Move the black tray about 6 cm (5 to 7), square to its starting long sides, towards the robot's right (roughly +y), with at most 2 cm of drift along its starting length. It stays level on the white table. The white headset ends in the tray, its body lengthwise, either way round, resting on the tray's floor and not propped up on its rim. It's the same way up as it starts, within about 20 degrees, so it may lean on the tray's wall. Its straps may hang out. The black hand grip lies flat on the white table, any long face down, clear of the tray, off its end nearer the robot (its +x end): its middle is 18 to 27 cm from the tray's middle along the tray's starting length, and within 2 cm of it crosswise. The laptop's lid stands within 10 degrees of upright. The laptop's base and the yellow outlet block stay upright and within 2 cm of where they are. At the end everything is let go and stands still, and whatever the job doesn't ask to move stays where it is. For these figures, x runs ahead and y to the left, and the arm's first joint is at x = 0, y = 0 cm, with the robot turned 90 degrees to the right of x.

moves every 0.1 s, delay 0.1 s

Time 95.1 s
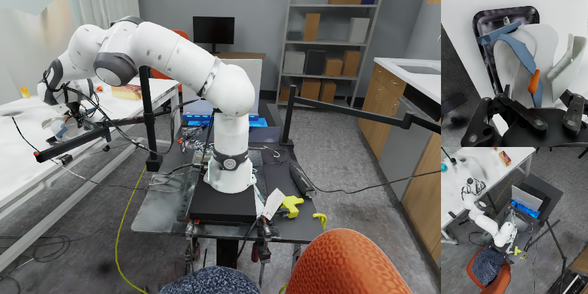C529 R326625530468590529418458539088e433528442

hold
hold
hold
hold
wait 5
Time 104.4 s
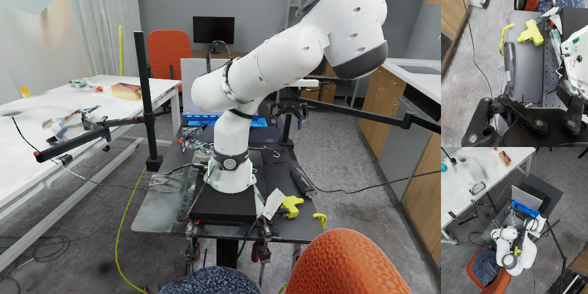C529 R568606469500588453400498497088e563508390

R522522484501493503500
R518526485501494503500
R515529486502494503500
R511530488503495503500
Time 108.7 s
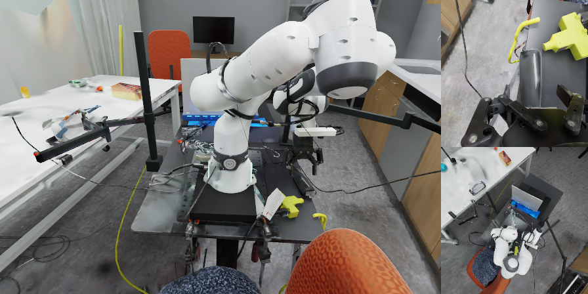C529 R580642445502588453401496489088e560514382

R500512497
R501512496
R501512496
R501512497
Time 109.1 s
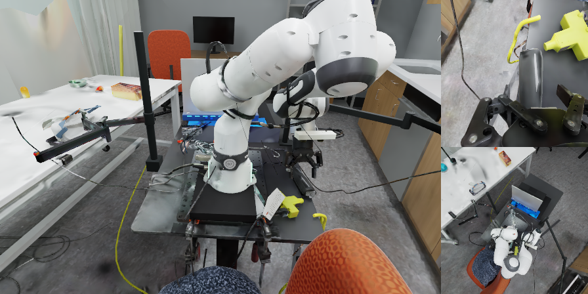C529 R580644444502588453401496488088e561513382

R501510499e509498511
R501507501e508497511
R502505501
R503504501
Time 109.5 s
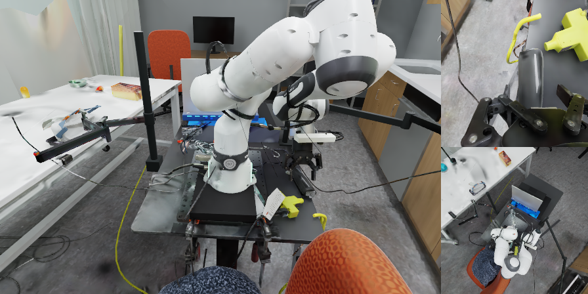C529 R580646443502588453401496488088e561513383

R502504501
R501504502
R502504502
R502503502
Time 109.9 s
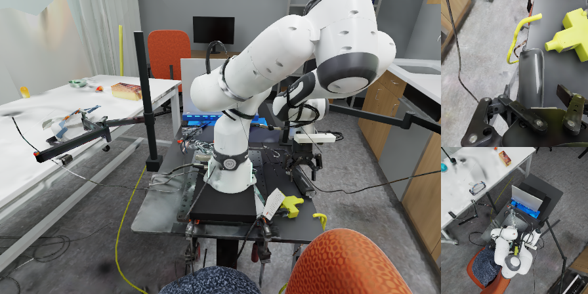C529 R580646443502588453401496488088e561512384

R502501501
hold
hold
hold
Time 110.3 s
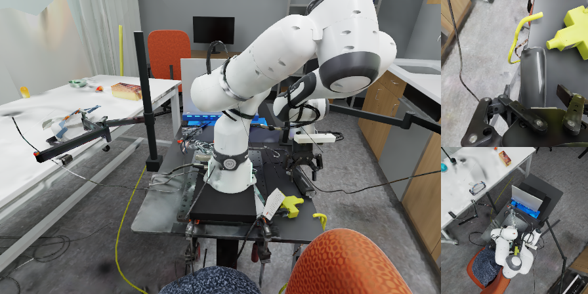C529 R581647444503588452401497489088e563512385

hold
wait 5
R498500499500501501460
R498500500500501501460
R498500500500501501460
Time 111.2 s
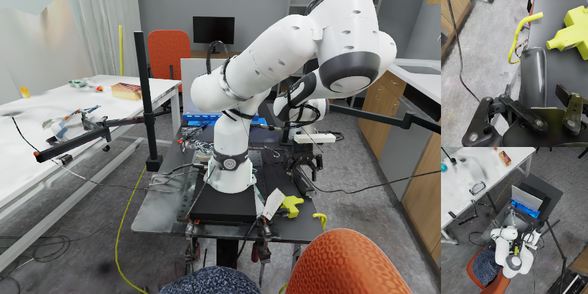C529 R581647444503588452401497489080e563512385

R498500500500501501460
R498500500500501501460
R498500500500500501460
R499500501500500500460
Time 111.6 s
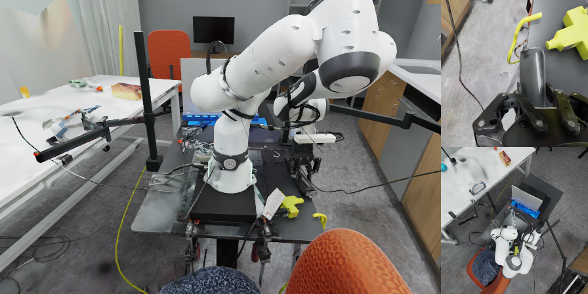C529 R580647444502588452401497490048e563512385

R499500501500500500460
R499500501500500500460
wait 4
R496487505
R492475510
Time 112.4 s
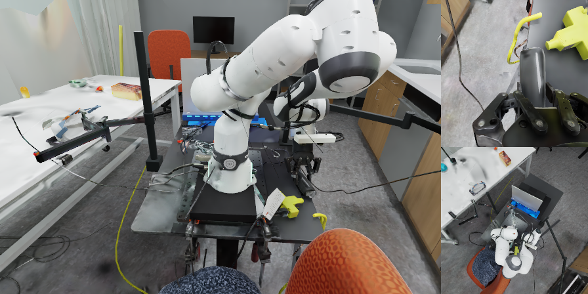C529 R580647444502588452401496490048e562512385

R489462516
R488454517e481470509
R486451516497498498490e481468512
R486450515496498498490
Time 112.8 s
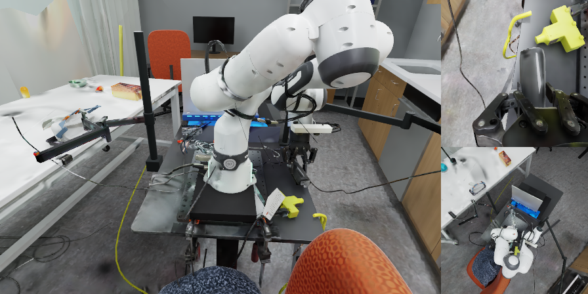C529 R576638451499589455400495492048e560509385

R485451514495497498490
R485451515496498498490
R491466508497498498490
R497479501497499498490
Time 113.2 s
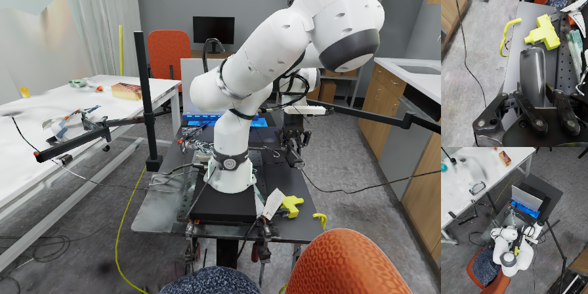C529 R570624458500589454401495490048e556503388

R501491495497500498490
R502495493497500498490
R503496493
R503496494
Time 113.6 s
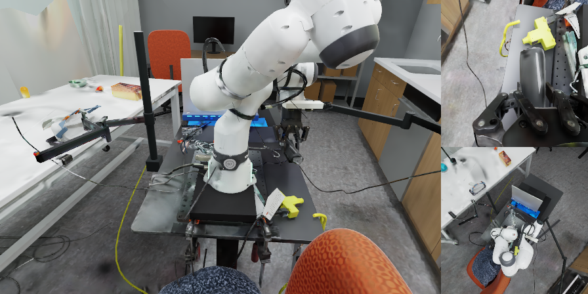C529 R569621459500589454401495490048e555502388

R503496495
R503497497
R502498498
hold
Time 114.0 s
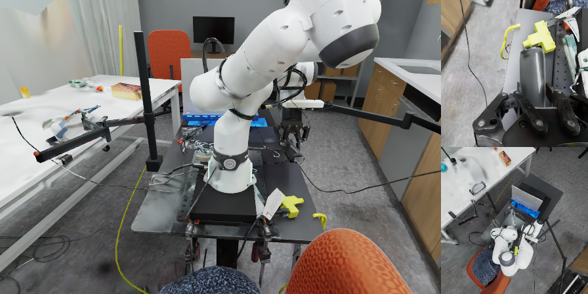C529 R570620458501588452401496490048e555501388

hold
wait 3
R488486512501504500490
R475472523501508500490
R464459533500511501490
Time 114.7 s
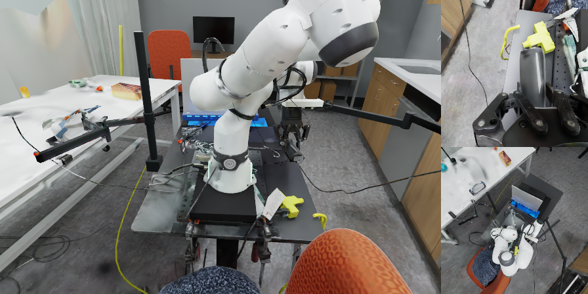C529 R568619458501588452400497492048e555500389

R460454538500512501490
R460452541500513501490e518504514
R461451543501514501490e520504516
R460450543501514501490
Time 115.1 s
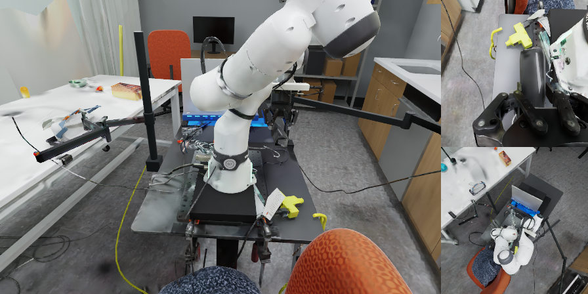C529 R556606468496587451400498504048e555498393

R459450542501514502490
R457451540501513502490
R456452539501513502490
R455454537500513502490
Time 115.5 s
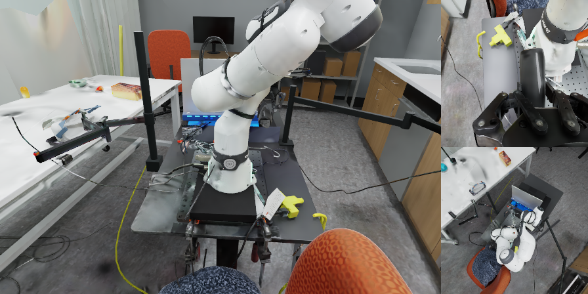C529 R543593479490588453402498518048e558496398

R454455536500512502490
R457460532499511501490
R461464529499510501490
R466469526499508501490
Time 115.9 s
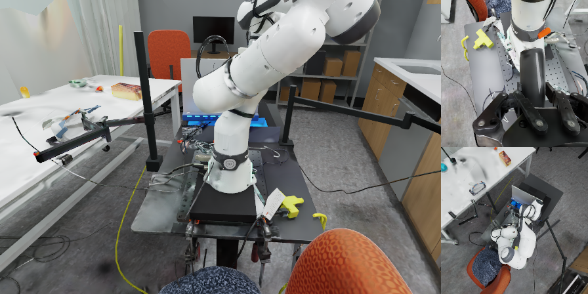C529 R528581488484588456404497529048e559494404

R466471525499508501490
R465472525499508501490
R464473525499508501490
R462474526500507501490
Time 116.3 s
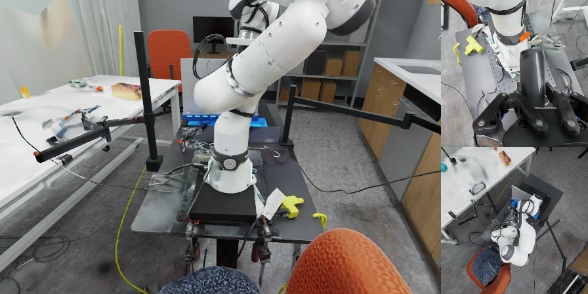C529 R518574493481588456407497536048e558491409

R460475527501507501490
R460477527501507501490
R458478527501508501490
R457478527501508502490
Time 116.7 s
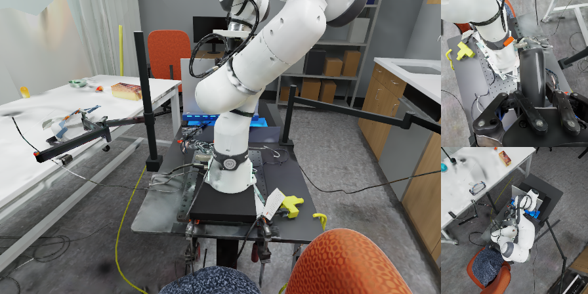C529 R506568497478588457409498541048e556487415

R457479526501507502490
R456479525501507501490
R455479525501507501490
R455479525501507501490
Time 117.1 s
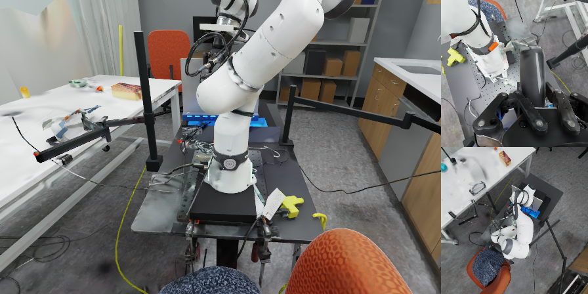C529 R493564501476588458412498547048e553484420

R454479525501507501490
R454479525501507502490
R454479525501507502490
R453479525501507502490
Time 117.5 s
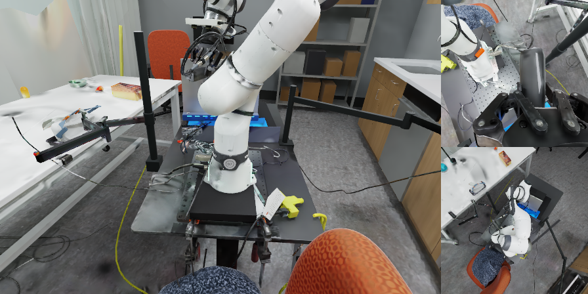C529 R480560505474588460414498551048e549481426

R453478526501507501490
R453478526501507501490
R452478526501507501490
R452478526501507501490
